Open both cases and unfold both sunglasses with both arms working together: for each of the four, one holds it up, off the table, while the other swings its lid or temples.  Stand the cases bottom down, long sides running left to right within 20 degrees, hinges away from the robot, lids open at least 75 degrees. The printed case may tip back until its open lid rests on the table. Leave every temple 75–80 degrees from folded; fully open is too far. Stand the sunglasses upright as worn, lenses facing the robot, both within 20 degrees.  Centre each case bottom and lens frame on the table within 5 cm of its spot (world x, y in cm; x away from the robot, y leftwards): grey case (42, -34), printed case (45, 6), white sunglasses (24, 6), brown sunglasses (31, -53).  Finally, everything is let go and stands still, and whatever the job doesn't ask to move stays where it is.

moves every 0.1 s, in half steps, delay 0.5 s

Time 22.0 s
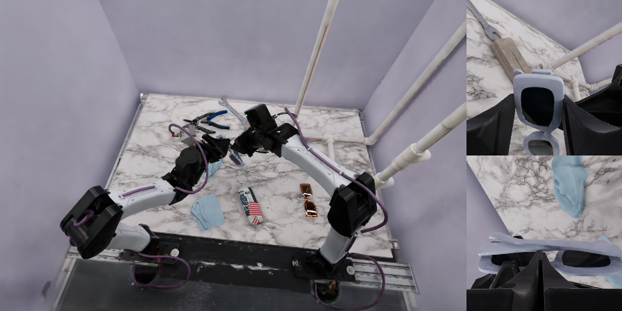C557 R504680379463577551557563447000 L492675383538505592564427478045

R502504499 L500492500
R502504499 L500492500
R502502499 L500492500
L500492500
L500492500
L500492500
L500492500
L500492500
L500492500
L500492500
L500492500
L500492500
L500492500
R500504500 L500494500
R497506503500500500500 L500492500
R497514510500500500514 L500494500
R500522516500498500506 L500494500
R507526527500498500516 L500494500
R511526534500498500508 L505494495
R520526539500496500527 L508494494
R523514544503496503519 L507502496
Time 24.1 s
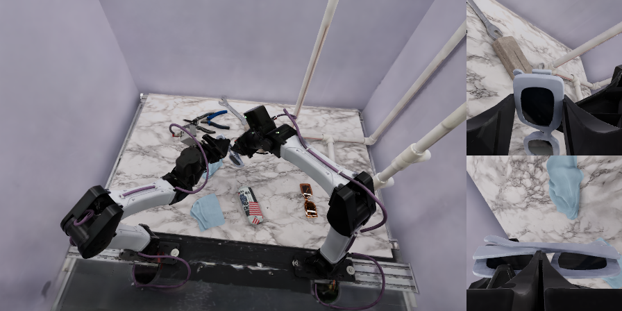C557 R504681379464578551558562446001 L492676383538506592565427478045

R525496546507496504523 L505512497
R522486548509496507511 L502516499
R519482551509494507515 L502516499495500505490
R517474552510494509508 L501516498496500505490
R508464546512494509506 L500516500496498505490
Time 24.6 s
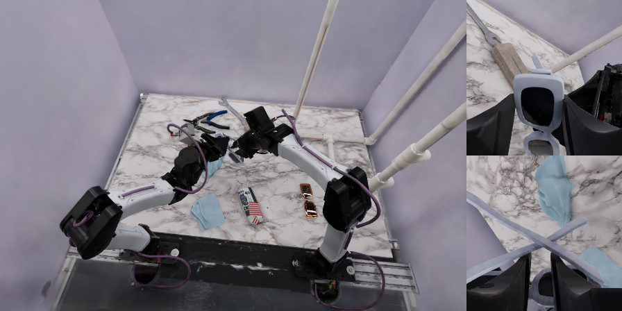C557 R506688382467581548559558443027 L491673383537503593564427477045

R504458538514494510508 L498516499496498505490
R499456535514492510508 L498516501496498505490
R499458535514494510506 L498516501496498505490
R500460537512494509500 L495516503496498505490
R499460533512494509500 L495514503
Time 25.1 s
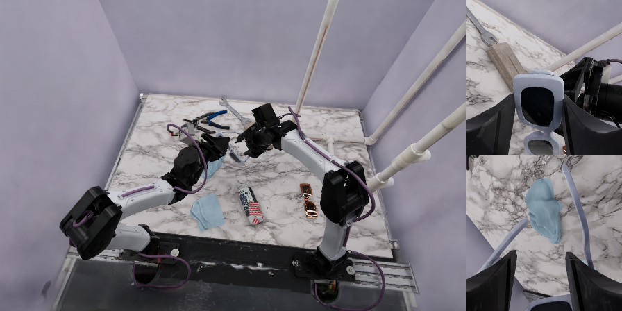C557 R513693389469583546559555441051 L492672383538502593563426476045

R497458532512494509500 L498512501
R498458529512494509500 L498510501
R497458526512494509500 L499508502
R496460524512494509500 L498506501
R492460521512494509500
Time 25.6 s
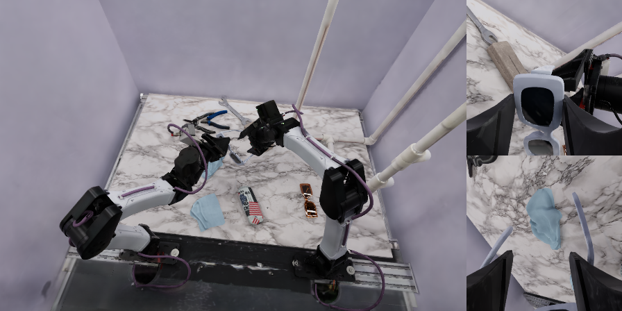C557 R515693392469583547559556441058 L492673383538503593563426477045

R491458518512494509500
R489458518512494509500
R491458518512496509500
R491458518512496509500
R491462518511496507500
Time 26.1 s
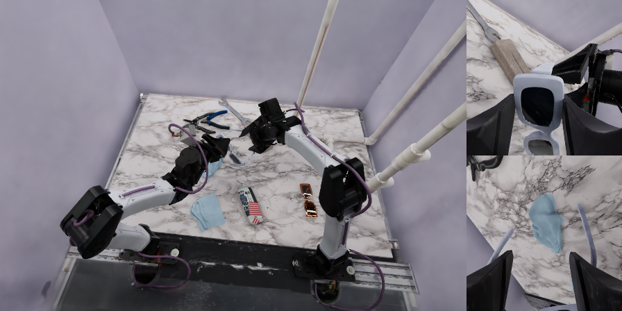C557 R517693394468582547559556442058 L492674383538505593564427478045

R492470514509496507500
R493480509507498504500
R497494503
hold
hold
hold
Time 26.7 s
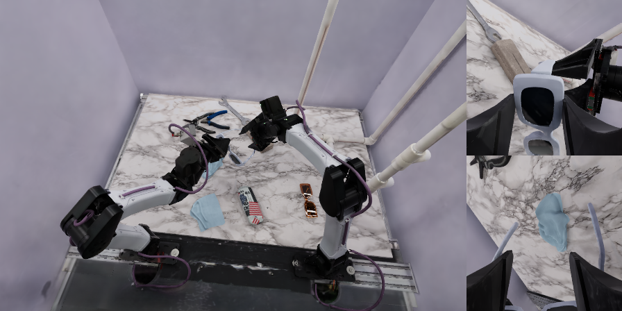C557 R516688396465580549558560445058 L492674383537505593565427478045

R501504496
R501504496
R501504496
R501504496
R501504496
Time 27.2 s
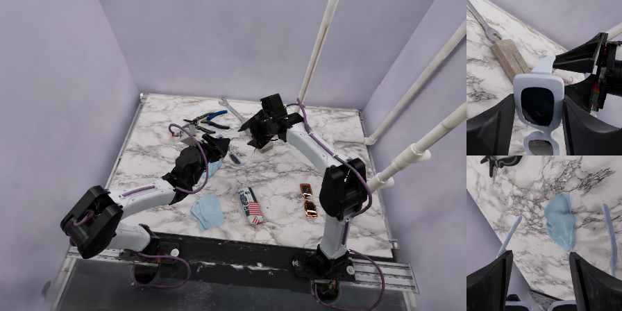C557 R515687397464578551558562446058 L492674383537505593565427478045

R501504496
R501504496
hold
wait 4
R502496501
R502494501
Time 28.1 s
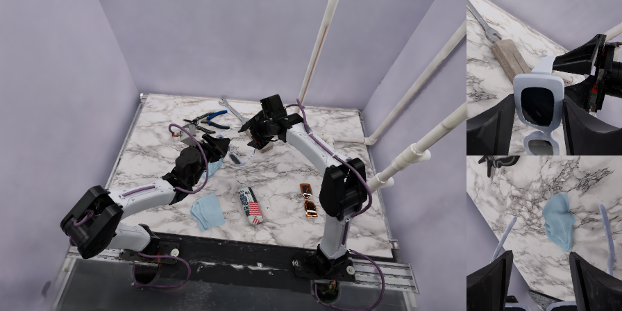C557 R515688396464579550558561446058 L492674383537505593565427478045

R502492501500500500509
R502490501500500500509
R502492501500500500515
R500492500500500500509
R500492500500500500506
R500492500
R500492500
R500492500
R500490500499500502505
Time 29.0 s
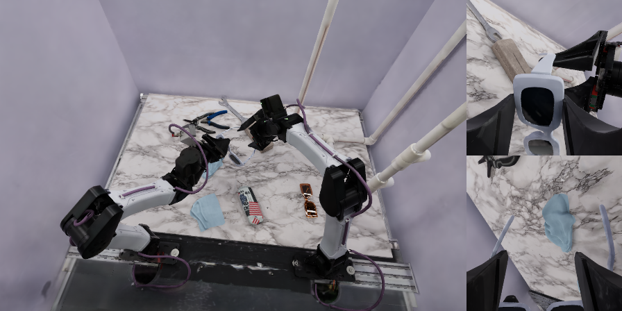C557 R515688396464579550558561446072 L492675383537505593565427478045

R499492502499500502505
R499494502
hold
hold
hold
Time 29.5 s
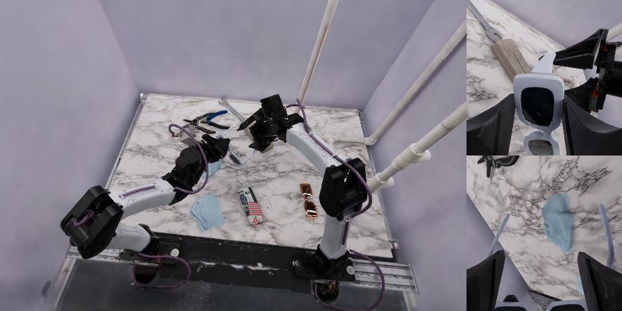C557 R515688396464579550558561446076 L492675383537505593565427478045

hold
hold
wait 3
R500502500500500500507
R500502500500500500507
R500502500500500500505
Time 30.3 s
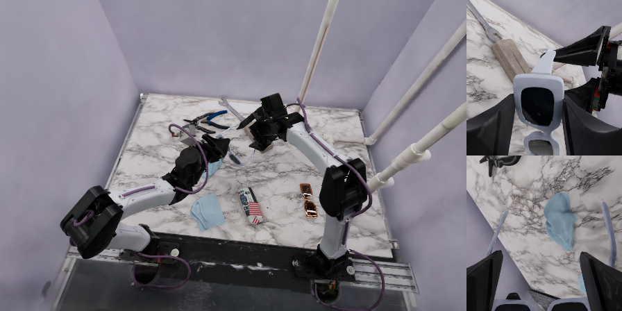C557 R515687396464579550558561446079 L492675383537505593565427478045

hold
hold
hold
hold
hold
